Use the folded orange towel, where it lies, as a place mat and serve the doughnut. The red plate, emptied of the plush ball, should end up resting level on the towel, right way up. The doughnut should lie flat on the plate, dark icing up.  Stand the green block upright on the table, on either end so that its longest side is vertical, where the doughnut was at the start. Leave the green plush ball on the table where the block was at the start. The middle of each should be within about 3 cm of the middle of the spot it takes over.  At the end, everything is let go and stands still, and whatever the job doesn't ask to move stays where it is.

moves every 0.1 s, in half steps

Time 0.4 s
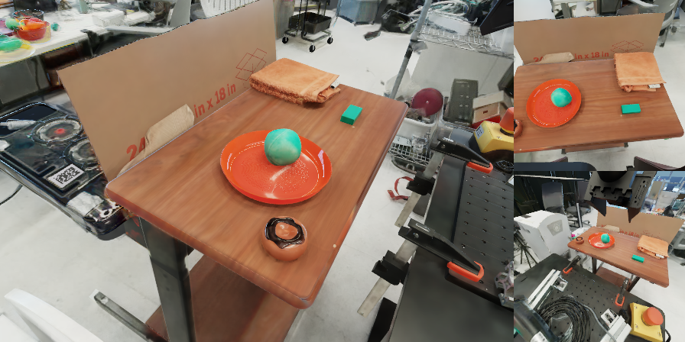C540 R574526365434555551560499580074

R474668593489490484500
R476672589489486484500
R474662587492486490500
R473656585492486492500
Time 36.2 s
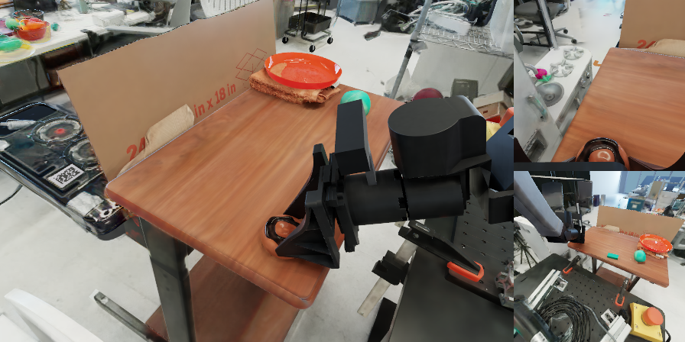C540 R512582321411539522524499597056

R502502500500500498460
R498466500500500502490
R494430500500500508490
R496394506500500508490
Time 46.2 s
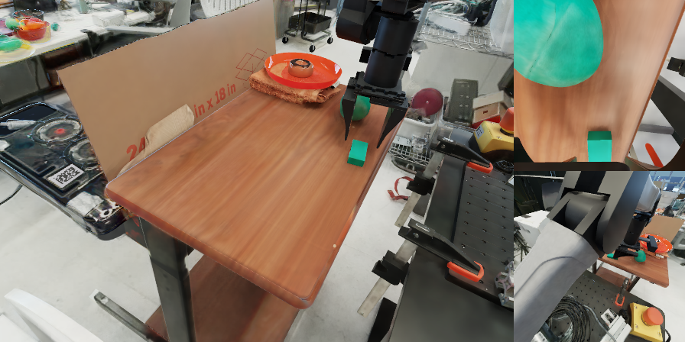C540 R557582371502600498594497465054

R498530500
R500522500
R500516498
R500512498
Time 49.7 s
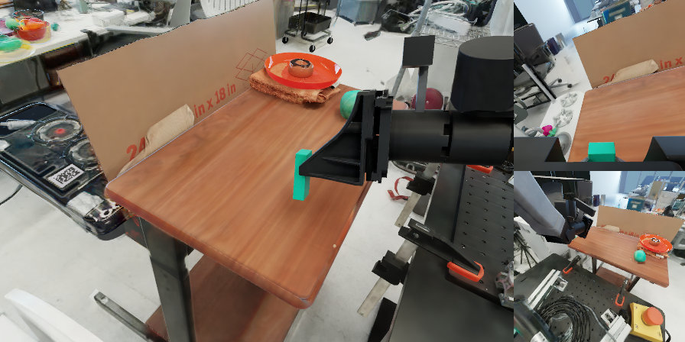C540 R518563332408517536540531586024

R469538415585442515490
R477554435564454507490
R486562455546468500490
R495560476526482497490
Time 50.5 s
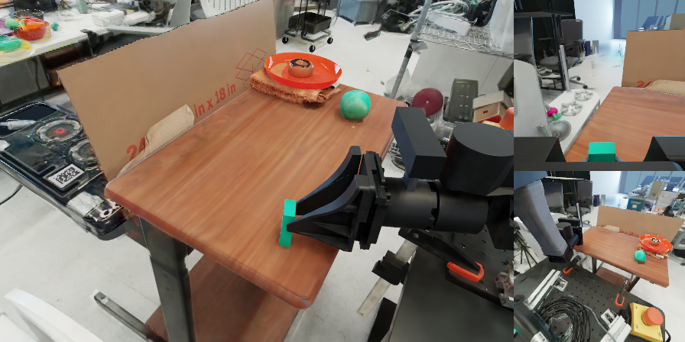C540 R514575322401504517517502599024

R492500490
R492500490
R492500492
R492500492
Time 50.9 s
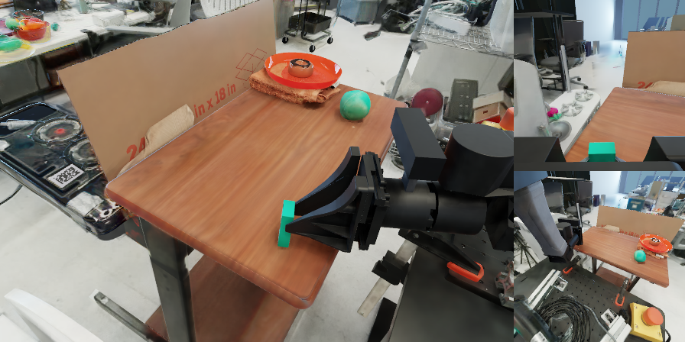C540 R514575322401503516516501599024

R494500494
R498500496
hold
hold
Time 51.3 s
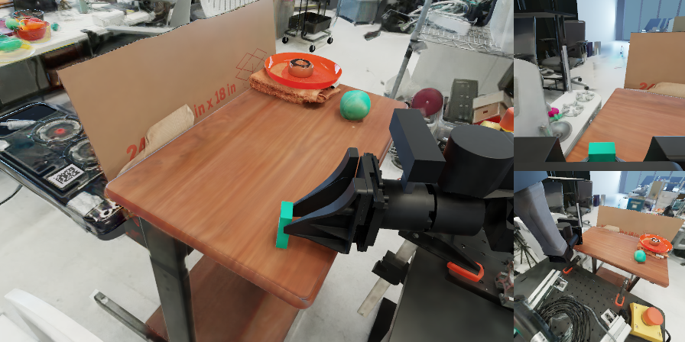C540 R513575321401503515515500599024

hold
R500500498500500500534
R500500498500500500534
R500500500500500500531
R500496502500500500509
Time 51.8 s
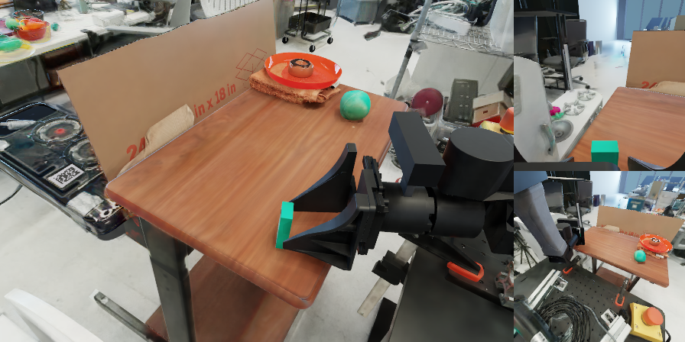C540 R513575320401503514514500599059

R500494504
R500494504
R500494504
R500494504
R518468503
R536442501
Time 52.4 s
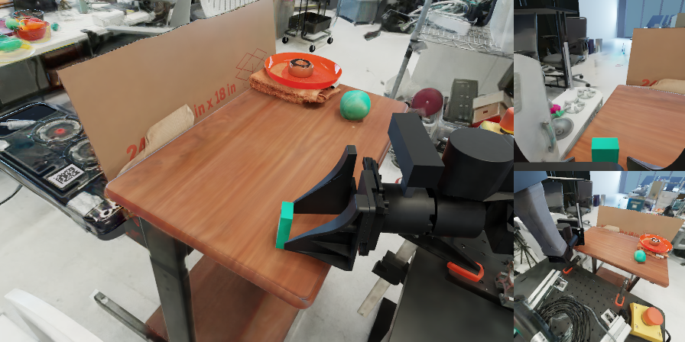C540 R515576320401506514514500599058

R550422498500502488500
R550406496497502476500
R542418498497502472516
R538434500497502472516
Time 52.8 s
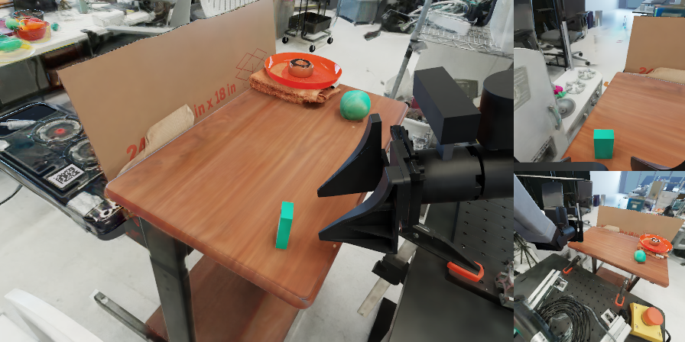C540 R523568319405527514514500599071

R522462501497502484506
R502464504
R490462506502502510500
R490462504502502510500
R490464506500502508500
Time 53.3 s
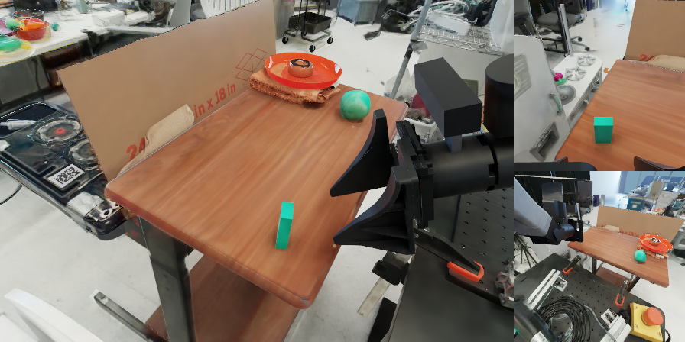C540 R526568319407534513514499599074

R490464506500502508500
R492466504500502508500
R494478502500502506500
R498492502
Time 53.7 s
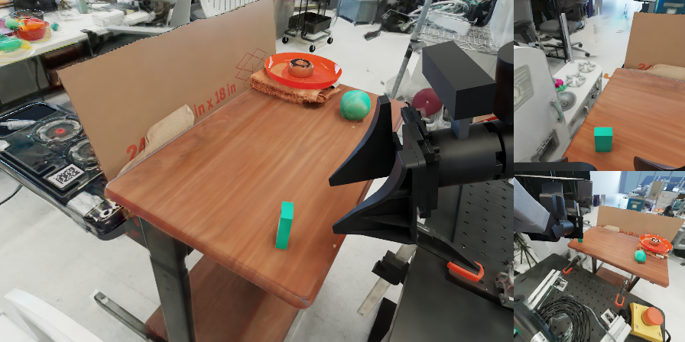C540 R525564319406531513514500599074

hold
hold
hold
hold
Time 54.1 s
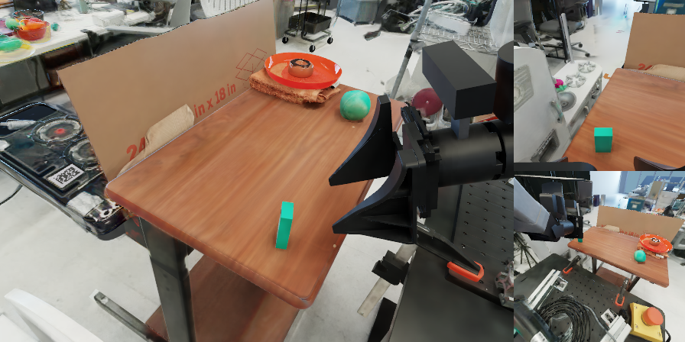C540 R525564319406531513514500599074

hold
hold
hold
hold
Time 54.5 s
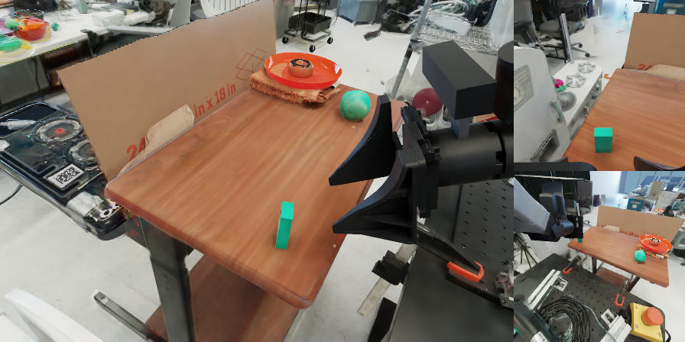C540 R525564319406530513514500599074

hold
hold
hold
hold
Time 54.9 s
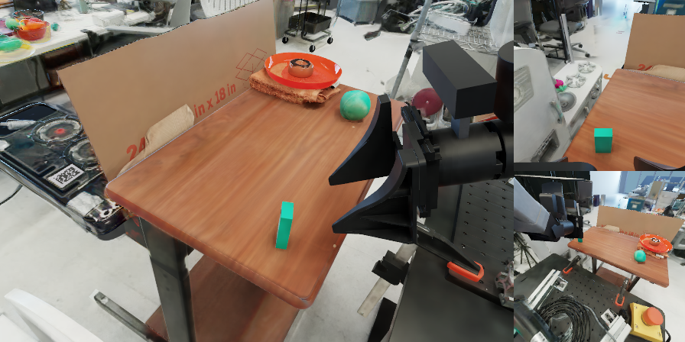C540 R525564319406530513514500599074

done
